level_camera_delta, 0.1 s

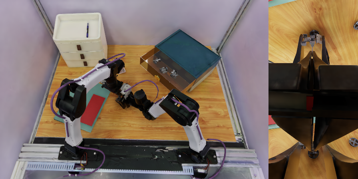R -99 919 484, -83 23 51, 51 -6 86, 46. L -99 885 486, -2 100 3, 52 -2 85, 0. Camera 957, -1 86 51, 100 1 0

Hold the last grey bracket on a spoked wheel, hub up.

R504508501500502499494 L504513502498500500499
